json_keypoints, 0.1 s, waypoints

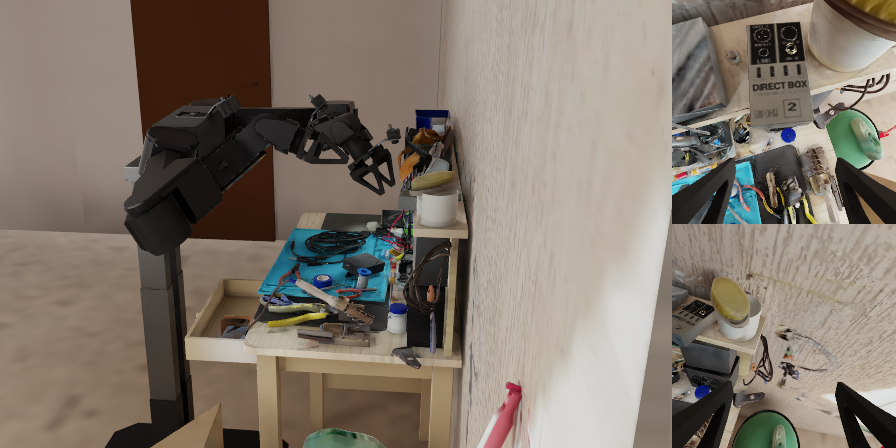R 420 -330 488, 93 0 -36, 11 -95 28, 79. L 503 -123 368, 59 -19 -79, -28 -96 2, 77. Camera 567 -1828 892, -10 93 -34, 99 11 0
{"right": {"points": [308.4, -330.4, 530.9, 414.8, -282.6, 473.9, 425.8, -377.0, 501.2]}, "left": {"points": [433.2, -101.1, 463.0, 489.8, -169.8, 369.0, 517.1, -76.9, 367.4]}}

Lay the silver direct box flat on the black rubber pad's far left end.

{"right": {"points": [308.4, -330.6, 530.8, 414.5, -281.8, 473.5, 426.0, -377.7, 501.1]}, "left": {"points": [431.5, -106.0, 472.9, 493.1, -174.4, 381.8, 520.4, -80.9, 382.2]}}
